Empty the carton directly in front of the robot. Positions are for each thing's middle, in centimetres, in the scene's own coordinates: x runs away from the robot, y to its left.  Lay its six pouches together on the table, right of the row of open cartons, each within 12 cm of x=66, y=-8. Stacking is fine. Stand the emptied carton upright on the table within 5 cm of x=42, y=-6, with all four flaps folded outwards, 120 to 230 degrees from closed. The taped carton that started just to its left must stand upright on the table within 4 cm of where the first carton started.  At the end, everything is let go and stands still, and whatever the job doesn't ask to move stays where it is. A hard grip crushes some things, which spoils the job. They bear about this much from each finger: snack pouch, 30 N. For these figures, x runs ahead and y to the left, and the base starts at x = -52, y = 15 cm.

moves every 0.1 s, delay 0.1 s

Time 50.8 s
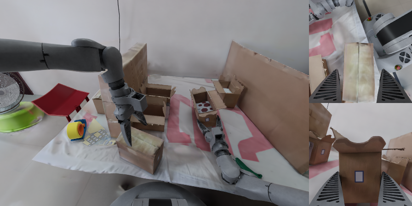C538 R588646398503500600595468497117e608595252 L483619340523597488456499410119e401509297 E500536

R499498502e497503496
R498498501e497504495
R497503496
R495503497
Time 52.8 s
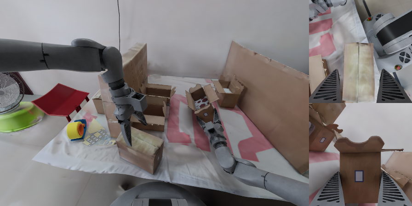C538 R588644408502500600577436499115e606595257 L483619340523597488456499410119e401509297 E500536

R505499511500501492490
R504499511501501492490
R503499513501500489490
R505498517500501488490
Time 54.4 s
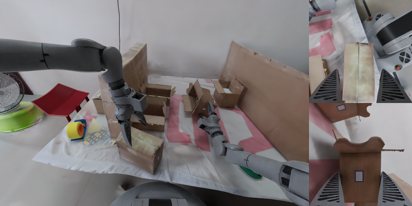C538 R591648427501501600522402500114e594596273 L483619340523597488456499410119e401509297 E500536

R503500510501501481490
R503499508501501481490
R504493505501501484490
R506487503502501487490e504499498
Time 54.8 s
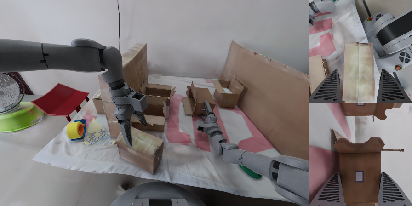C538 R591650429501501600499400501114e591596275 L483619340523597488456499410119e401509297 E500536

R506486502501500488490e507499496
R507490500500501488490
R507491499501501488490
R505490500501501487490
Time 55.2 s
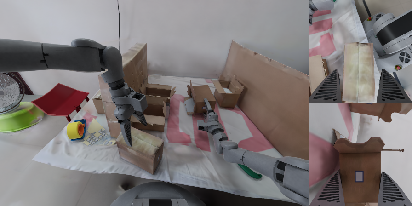C538 R593646429501501600479402501114e594595274 L483619340523597488456499410119e401509297 E500536

R504488501501501485490
R503486502501500483490
R502487502501500482490
R502486502501501483490
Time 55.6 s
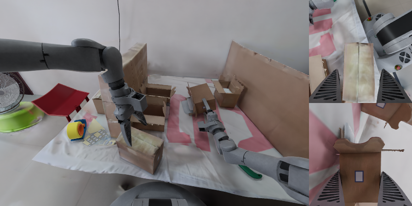C538 R592644429500501600457410501114e597594274 L483619340523597488456499410119e401509297 E500536

R502486502502501483490
R503486503502500482490
R504488503501501482490
R506488503501501483490
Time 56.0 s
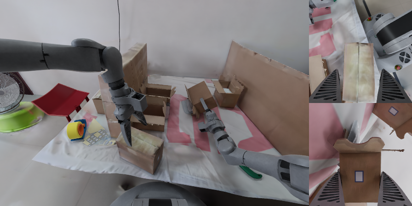C538 R592642429501501600436423502114e598593275 L483619340523597488456499410119e401509297 E500536

R504489502502501490490
R505492502502501497490
R502495501
R501496501
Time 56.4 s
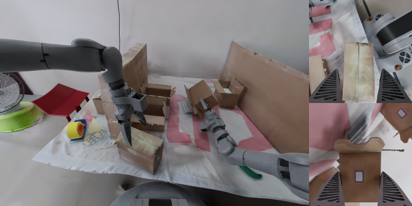C538 R593641429501500600430429501114e599592275 L483619340523597488456499410119e401509297 E500536

R501496501
R501496501
R501497501
R501498500
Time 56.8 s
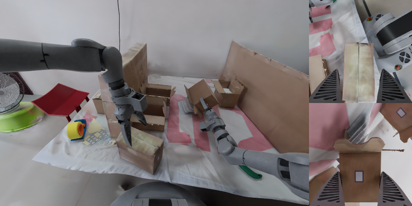C538 R593640429501500600430429501114e599592275 L483619340523597488456499410119e401509297 E500536

hold
hold
hold
R495497500500500498490
R489495501499500497490
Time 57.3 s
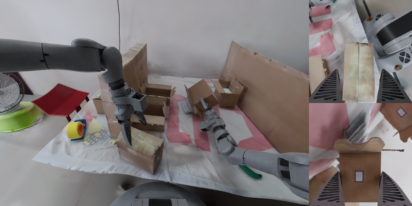C538 R593639429502500600429430501114e599591276 L483619340523597488456499410119e401509297 E500536

R486492501499499496490
R486491501500499496490
R490493501
R489493501501500497490
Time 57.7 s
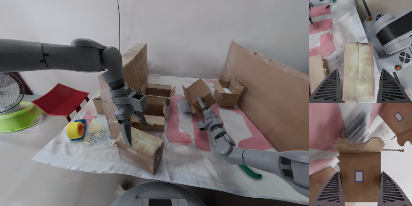C538 R588638429501501600426433501114e601590276 L483619340523597488456499410119e401509297 E500536

R486492501500500496490
R484492501500500497490
R485491501501499497490
R489493501
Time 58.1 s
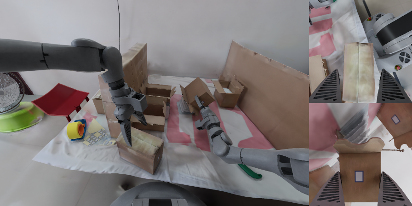C538 R583635429501500600422437501114e601589278 L483619340523597488456499410119e401509297 E500536

R484489501500500498490
R477486501500500497490
R487477502501500505490
R501473502501500513490
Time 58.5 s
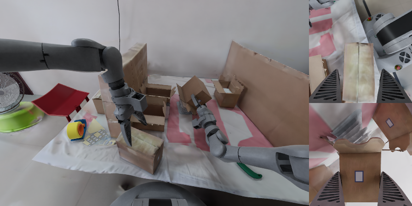C538 R576630430501500600423437501114e603587278 L483619340523597488456499410119e401509297 E500536

R509474500500500516490
R508478498499500516490
R507480498499500515490
R507480498500500515490
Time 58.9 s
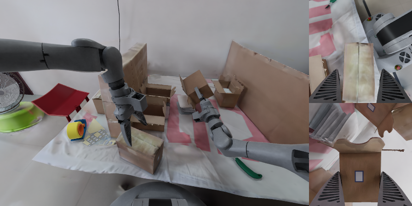C538 R579619430501500600437422501114e608583277 L483619340523597488456499410119e401509297 E500536

R508481498500499515490
R508482498499499515490
R505491498499500509490
R501499498
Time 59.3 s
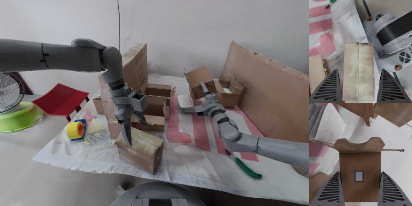C538 R583610430501500600455411500114e613580274 L483619340523597488456499410119e401509297 E500536

R499504498
hold
hold
hold
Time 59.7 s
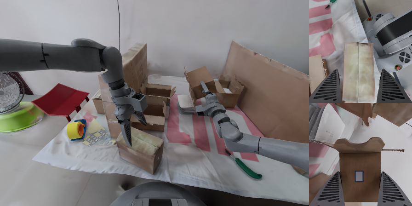C538 R583611430501500600455410501114e614581273 L483619340523597488456499410119e401509297 E500536

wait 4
R498499494500500506490
R496499489500500511490
R496502487500500511490
R496503486500500512490
R496502485500500513490
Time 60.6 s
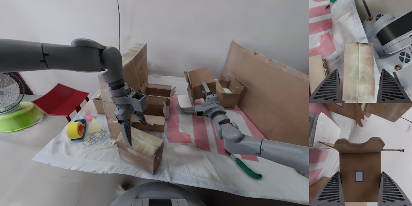C538 R581610426502500600471404500114e615582270 L483619340523597488456499410119e401509297 E500536

R495503485500500511490
R495503485500500511490
R496502485500500513490
R496503485500500512490
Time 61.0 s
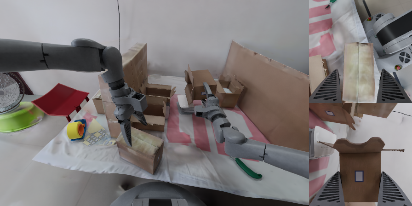C538 R579610420502499600490401500114e615583266 L483619340523597488456499410119e401509297 E500536

R495504485500500512490
R495504485500500513490
R495504485500500512490
R495505485499499511490
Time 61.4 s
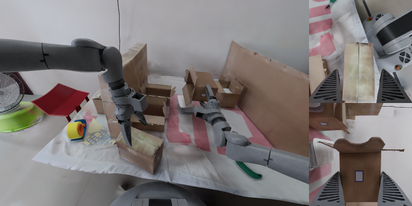C538 R578611415503500600508400499114e616584261 L483619340523597488456499410119e401509297 E500536

R495504485500499512490
R495504486500500512490
R495506485500500512490
R495505485500500512490
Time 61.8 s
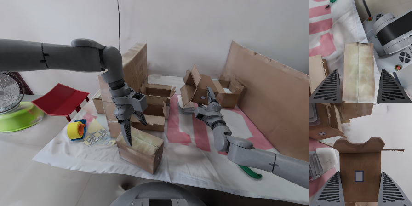C538 R576611410503500600525403499114e617585257 L483619340523597488456499410119e401509297 E500536

R495506485500500512490
R495506485500500512490
R495506485500500512490
R494506485500499512490
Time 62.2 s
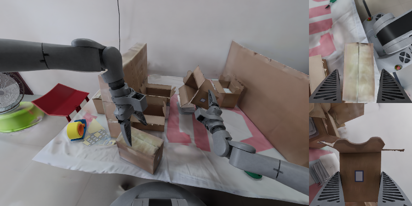C538 R575613405503500600540408499114e617587253 L483619340523597488456499410119e401509297 E500536

R496504490500499507490e497506487
R497504490500500507490e496507486
R494509486500500510490
R494509485500500512490
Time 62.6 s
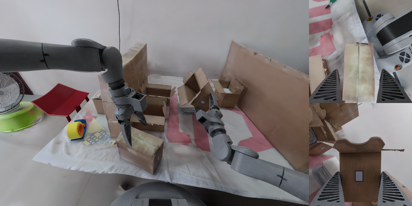C538 R573614400503500600554416498114e616588248 L483619340523597488456499410119e401509297 E500536

R497505490500500508490
R496504490500499508490
R496504488500500510490
R495505486500500512490e492509481
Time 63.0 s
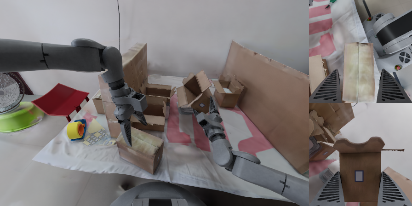C538 R572616396503500600565424498114e615590243 L483619340523597488456499410119e401509297 E500536

R496504491500500508490e491509483
R494510487499499508490
R495506487500499510490
R495506486500500512490
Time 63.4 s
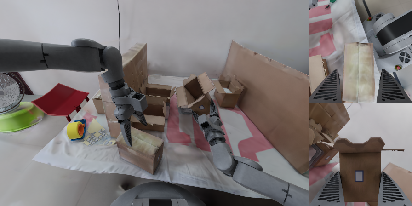C538 R570617392503500600575434498114e613592238 L483619340523597488456499410119e401509297 E500536

R497504491500500507490e491507486
R497504491500500507490e489508484
R494508486500500511490
R493509484500500512490
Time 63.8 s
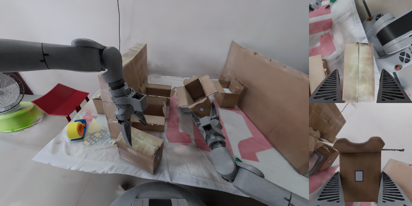C538 R568619387503500600583444498114e611594233 L483619340523597488456499410119e401509297 E500536

R498505490500500507490
R498505491500500508490
R497505489500500511490e488506483
R496506486500500512490e485507479
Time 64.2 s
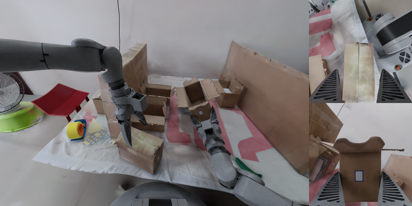C538 R568619384503500600590457497114e608595228 L483619340523597488456499410119e401509297 E500536

R495507488500500507490
R496508490500500507490
R496507490500500510490
R496510488500500512490
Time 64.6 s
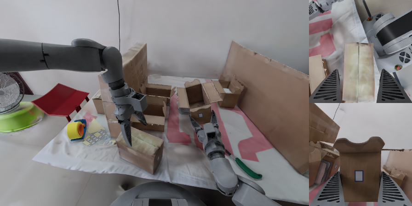C538 R566622379503500600595469497114e605597223 L483619340523597488456499410119e401509297 E500536

R496507492500499508490
R497511495500499505490e488505491
R498514496500500505490e485507493
R498517496500500506490
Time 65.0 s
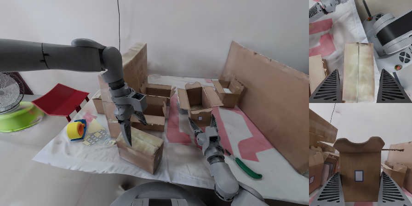C538 R566626377503500600598479497114e601598220 L483619340523597488456499410119e401509297 E500536

R496515497500499506490
R497515497500500507490
R497511498500500505490
R497512499500499504490
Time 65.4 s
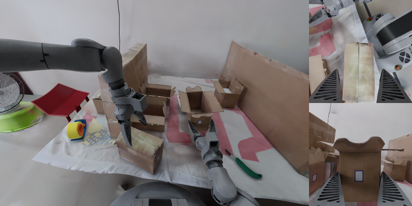C538 R566632376504501600599487496114e597600219 L483619340523597488456499410119e401509297 E500536

R497514500501499504490
R498515500501500505490
R497514501500500505490
R497514501500499504490
